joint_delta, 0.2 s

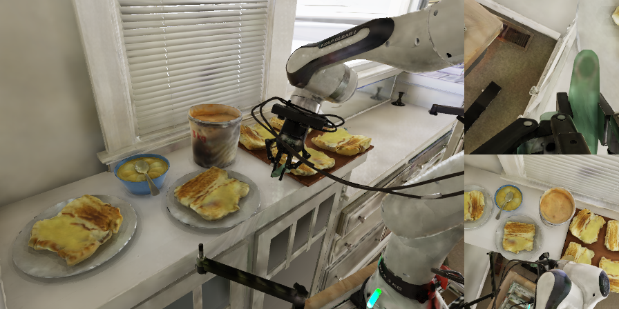R joints -4 -27 11 -150 37 106 41, 317 169 83, -23 50 -84, 80 59 13, 21. Camera -224 604 543, 76 -41 -50, -46 -89 2

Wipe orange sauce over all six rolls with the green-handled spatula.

R507502512531495483532479
